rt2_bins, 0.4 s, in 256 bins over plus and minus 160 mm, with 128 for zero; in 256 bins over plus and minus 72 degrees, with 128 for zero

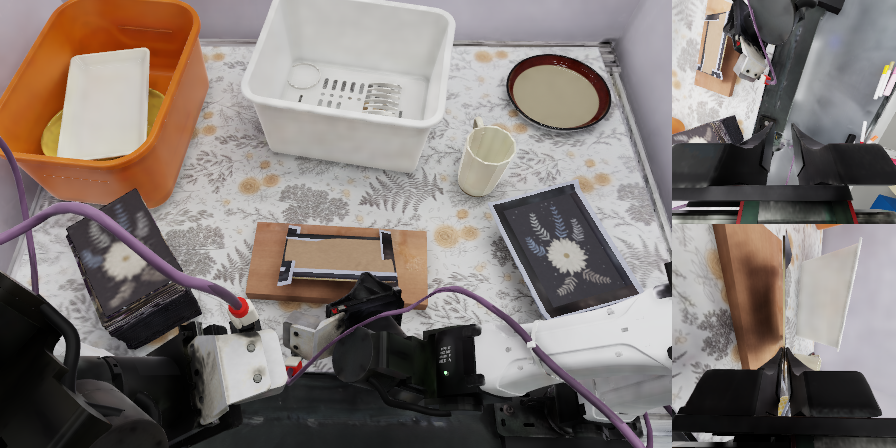R 157 -15 108, 77 46 -44, 51 -4 86, 3. L -41 128 278, 20 -57 -79, -95 -32 0, 25. Camera -118 8 775, 48 2 -88, 3 -100 -1

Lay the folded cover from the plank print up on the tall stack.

0 128 128 128 128 128 128 255 128 128 128 128 128 128 183
